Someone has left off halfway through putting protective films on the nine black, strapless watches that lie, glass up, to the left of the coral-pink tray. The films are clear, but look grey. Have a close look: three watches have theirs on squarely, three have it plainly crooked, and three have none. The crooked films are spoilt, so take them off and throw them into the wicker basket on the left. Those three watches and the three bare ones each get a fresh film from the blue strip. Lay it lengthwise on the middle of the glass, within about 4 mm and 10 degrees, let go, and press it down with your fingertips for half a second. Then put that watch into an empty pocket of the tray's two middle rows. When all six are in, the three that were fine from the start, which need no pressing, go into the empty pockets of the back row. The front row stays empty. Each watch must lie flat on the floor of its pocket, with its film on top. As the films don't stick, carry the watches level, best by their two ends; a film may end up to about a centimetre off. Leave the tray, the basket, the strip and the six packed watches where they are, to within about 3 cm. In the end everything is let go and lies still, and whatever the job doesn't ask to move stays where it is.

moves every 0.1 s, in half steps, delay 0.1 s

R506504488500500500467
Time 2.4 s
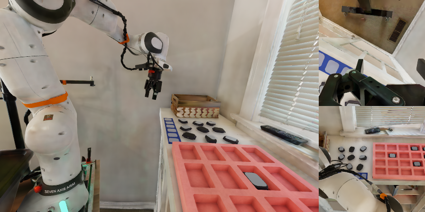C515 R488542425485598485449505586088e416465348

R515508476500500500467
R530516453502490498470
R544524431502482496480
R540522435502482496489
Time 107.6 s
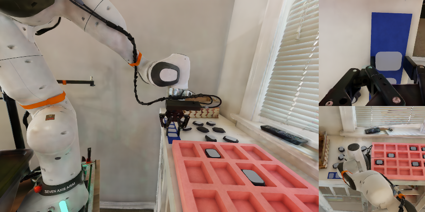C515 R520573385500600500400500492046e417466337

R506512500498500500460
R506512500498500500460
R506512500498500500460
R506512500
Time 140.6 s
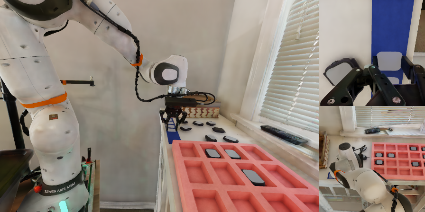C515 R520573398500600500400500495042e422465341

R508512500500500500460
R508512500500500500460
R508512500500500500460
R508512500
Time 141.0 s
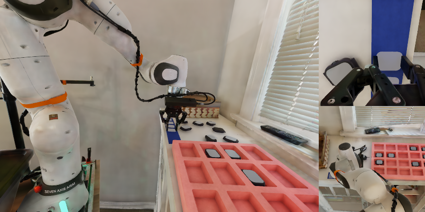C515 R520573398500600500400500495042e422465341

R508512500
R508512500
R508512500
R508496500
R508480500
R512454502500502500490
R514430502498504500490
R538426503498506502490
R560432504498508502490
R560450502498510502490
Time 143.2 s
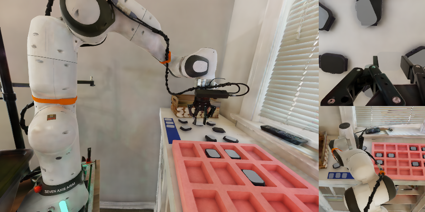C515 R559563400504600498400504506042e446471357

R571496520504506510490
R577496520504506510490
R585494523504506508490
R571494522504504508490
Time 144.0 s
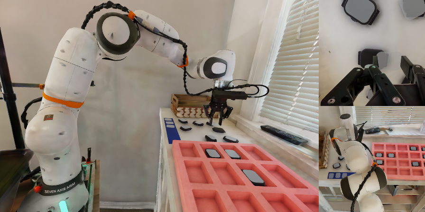C515 R579564402503600498401503511042e463481365

R527506517504506508490
R519510517504508508490
R513512516506508508490
R510510514506510508490
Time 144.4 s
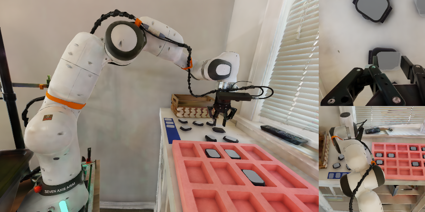C515 R583565402503600497401503512042e467484366

R506512514506512508490
R502512512506514506490
R500510514506512506490
R498508514506512506490
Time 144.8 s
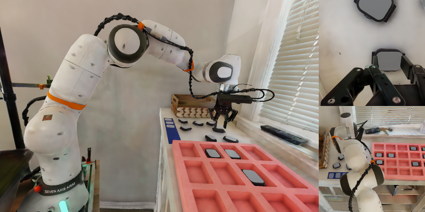C515 R584568402502600497401502515042e468486367

R498506514506510506490
R500504514506510504490
R500502514506508504490
R500500514506508504490
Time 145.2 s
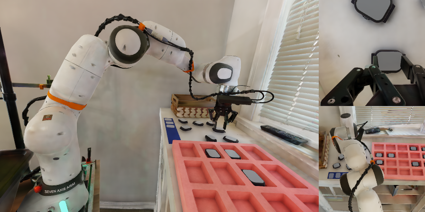C515 R584569403501600497401502517042e469486367

R500498514506506504490
R500498514506506504490
R500498514506506504490
R500498510504506504490
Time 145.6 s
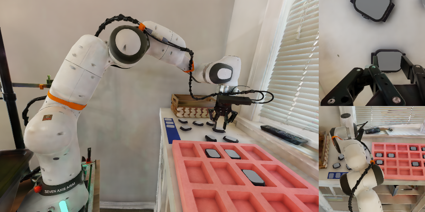C515 R584569403501600498402502518042e469487367

R498498506
R496500504
R496500504
R496500504
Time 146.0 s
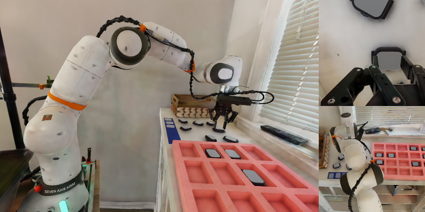C515 R584569404500600499402500520042e470487367

hold
hold
hold
hold
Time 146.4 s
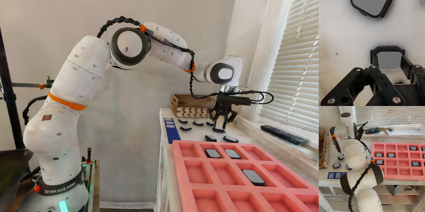C515 R584569404499600499402500520042e470487367

hold
R500500496
R502502496
R502504496
R502506496
R502508498
R502508498
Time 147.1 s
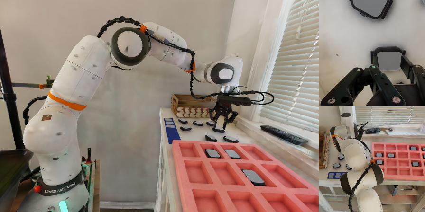C515 R584569404499600499402499520042e470488367

R502508500
R502508500
R502506500
R502504500
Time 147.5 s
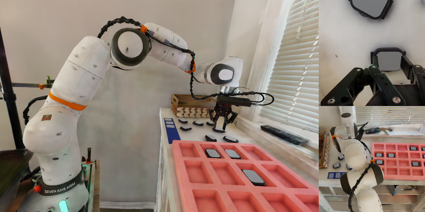C515 R584570404499600499402499520042e470488367

hold
hold
hold
hold
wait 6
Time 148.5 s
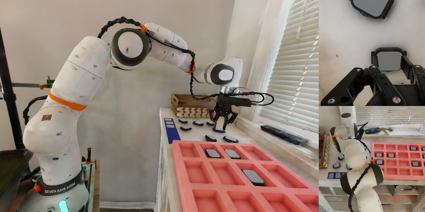C515 R584570404499600499402499520042e470488367

hold
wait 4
R498502498500498500517
R498502498500498500517
R498502498500498500517
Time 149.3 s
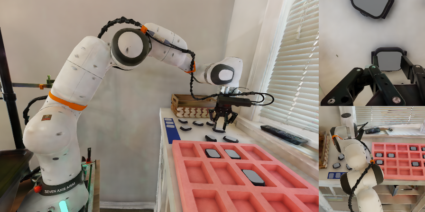C515 R585570404500600499402500520048e470488367

R498502498500500500511
R498496498
R498492500
R498492500
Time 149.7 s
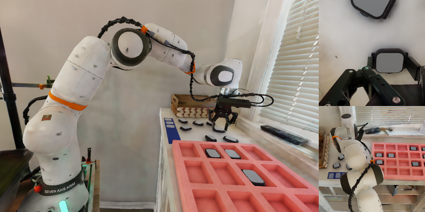C515 R584571404500600499402500520059e470488367

R498492500
R498492500
R498492500
R498494500
hold
R498492500
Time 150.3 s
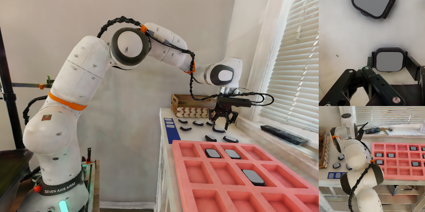C515 R585570404500600500402500520059e470487367

R498488500
R498482498
R498478498
R496480500
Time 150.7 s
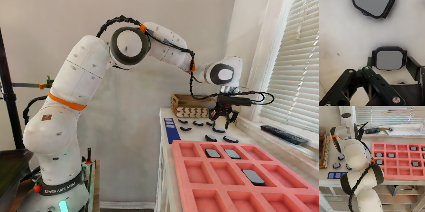C515 R585569404501600500402501520059e470487367

R494484502
R496490502498500502460
R498494502498500502460
R498500500498500502460
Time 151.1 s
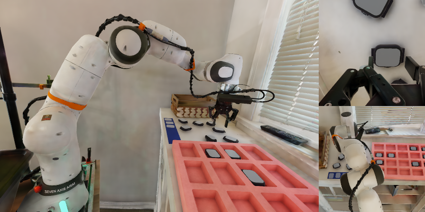C515 R584567404501600501402501520047e469487367

R500504500498500504460
R500508500498500504463
R500514500498500502472
R500518500498500502481
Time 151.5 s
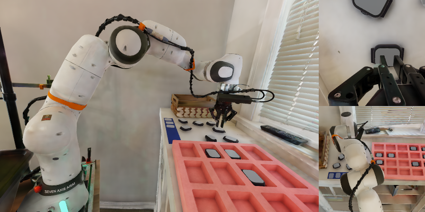C515 R584567404501600500402501520010e469487367

R500524500498500502490
R502528498
R504528498
R506526500
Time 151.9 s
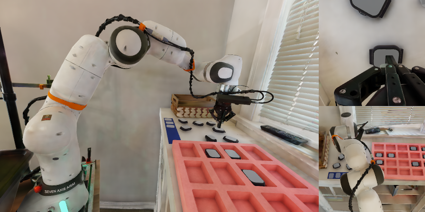C515 R583568404500600500402500520000e469487367

R508524500
R508520500
R510516500
R508516500
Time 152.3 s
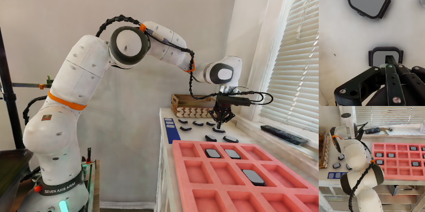C515 R583569404499600500402499520000e469487367

R508516500
R508516500
R508516500
R508516500
R508516500
R508516500
R508516500
R508516500
R508516500
R508516500
R508516500
R506498500
R504480500
R504480500
R504482500
R504484500500498500540
R502488498498496500540
R502492498498494500540
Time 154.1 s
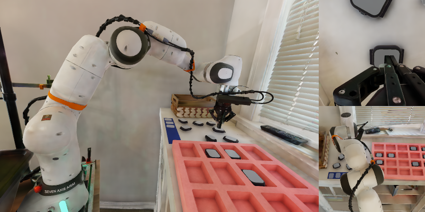C515 R584568405500600500402500519012e469487367

R498498496498494502540
R496504498500494502540
R496508496500492502538
R496512496500492502530
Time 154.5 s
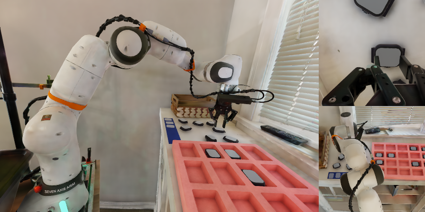C515 R584567405501600500401501517042e470487367

R496518498500492502521
R496522498500494502512
R496526498
R498526498
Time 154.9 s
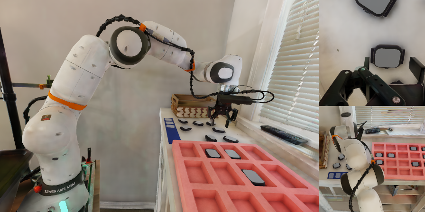C515 R584568405500600500401500514067e470487367

R500526498
R502524498
R504520498
R504518500
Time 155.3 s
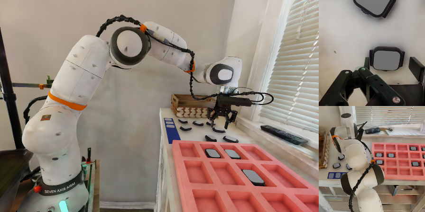C515 R584570404499600500401499514067e470487367

R504514500
R504514500
R504514500
R504514500
R502512500
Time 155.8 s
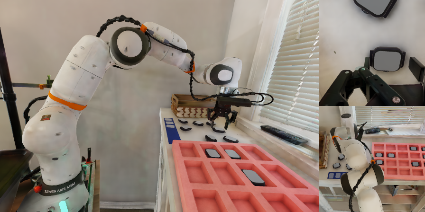C515 R584571404500600500401500513067e470487367

R502508500
hold
hold
hold
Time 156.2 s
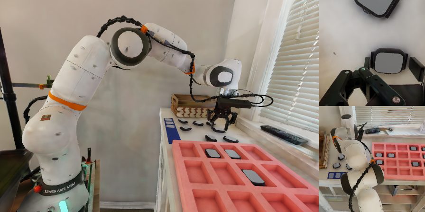C515 R584572404500600500401500513067e470487367

hold
R500500500500508500488
R500500500500514500488
R500504500500514500491
R498510500500512502500
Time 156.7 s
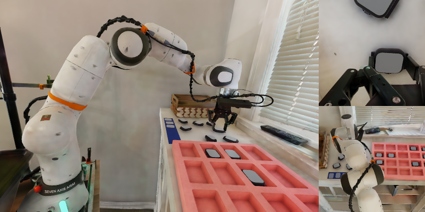C515 R584572404500600500401500515055e470487367

R498510500500508502500
R498510500500508502500
R498510500500506502460
R498510500500506502460
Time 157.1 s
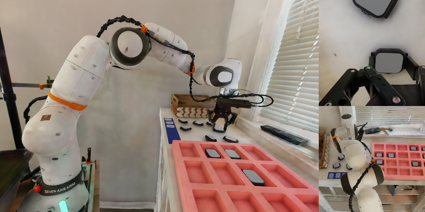C515 R584572404500600500401500516053e470487367

R498512500500506502460
R498512500500506502460
R498512500500506502460
R498512500
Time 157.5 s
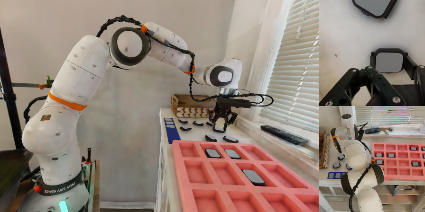C515 R584571404500600500402500517052e470487367

R498512500
R498512500
R498512500
R498512500
R498512500
R498512500
R498512500
R498512500
R498512500
R498512500
R498512500
R498498500
R498484500
R498454500
R498424498
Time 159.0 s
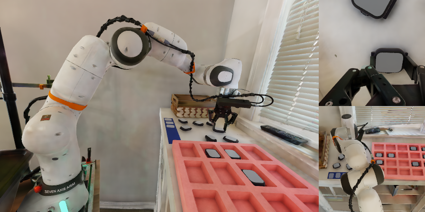C515 R584571404500600500402500518052e470487366

R485406468500512502490
R470398437500524502490
R457420413498532502490
R447446400498534502490
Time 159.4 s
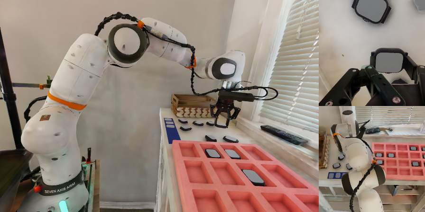C515 R584560399501600501404501527052e468484364

R439470398498534502490
R444482424498526502490
R446486426498526500490
R448486424498528500490
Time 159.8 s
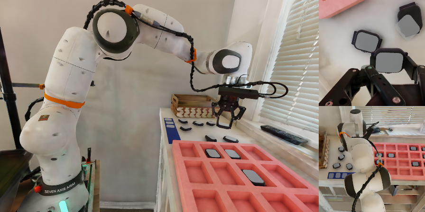C515 R579558386499600500409499541052e462479359

R447486414498530498490
R456484431498524498490
R454482427500524498490
R454482425500528496490
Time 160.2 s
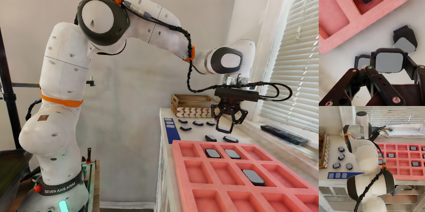C515 R574559376498600500414498551052e457475355

R451482412498532496490
R458484431498524496490
R456482429500526498490
R454482427500528498490
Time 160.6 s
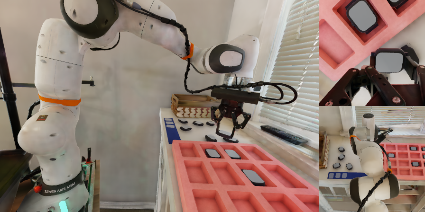C515 R569559364498600500423499564052e451472351

R453484414498532496490
R460484431498524496490
R458482431500524496490
R456482427500528496490
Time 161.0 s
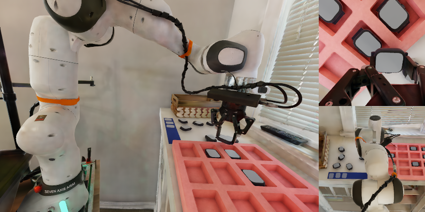C515 R564559353498600500432499573052e447470347

R455482417500532496490
R462482431500524496490
R460482431500526496490
R458484427498528496490
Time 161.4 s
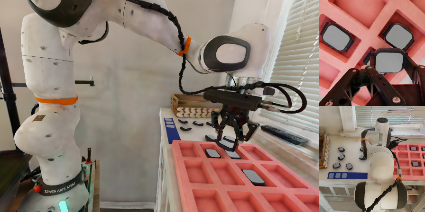C515 R560558342498600500443499582052e442469344

R455484417498532498490
R462484435498524498490
R464486439500526496490
R468488445500528496490
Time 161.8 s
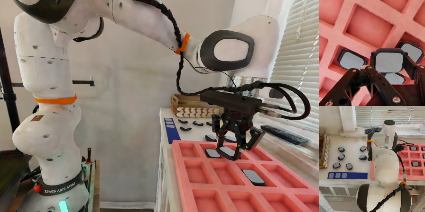C515 R555559331498600500455499589052e438468341

R470490447498530496490
R475488457498524496490
R479492465498526496490
R481494471500528496490
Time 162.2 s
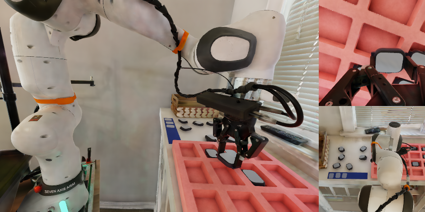C515 R553559325498600500466499594052e436467340

R483496473500528498490
R485496476498524498490
R487496480498528496490
R489498484498534496490
